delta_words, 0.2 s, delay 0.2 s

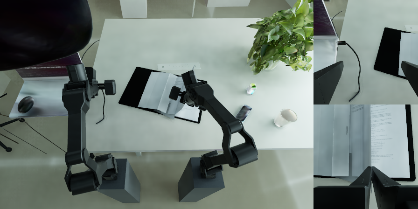R 139 735 511, -6 87 48, 93 22 -28, 0. L -272 600 506, -2 64 77, 100 1 2, 86. Camera 876, -1 83 55, 100 1 0

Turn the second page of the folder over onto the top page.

R left 18 up 11 away 5 tipright 1 L right 0
